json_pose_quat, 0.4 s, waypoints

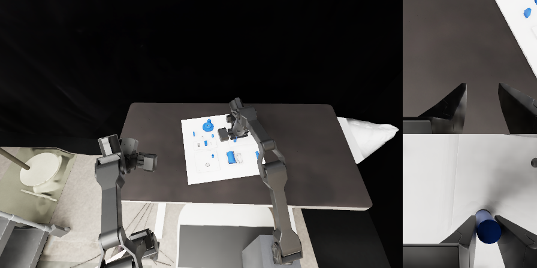R 507 -104 53, 19 7 -98, 27 -96 -1, 13. L 309 301 209, 66 -10 -75, -14 -99 0, 27. Camera -95 24 945, 57 4 -82, 3 -100 -3
{"right": {"position": [0.507, -0.104, 0.053], "rotation": [0.020, -0.986, -0.135, -0.101], "gripper": 0.013}, "left": {"position": [0.309, 0.301, 0.209], "rotation": [0.026, 0.932, -0.065, 0.355], "gripper": 0.027}}

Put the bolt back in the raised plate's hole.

{"right": {"position": [0.505, -0.104, 0.048], "rotation": [0.024, -0.983, -0.134, -0.121], "gripper": 0.005}, "left": {"rotation": [0.026, 0.933, -0.065, 0.354]}}
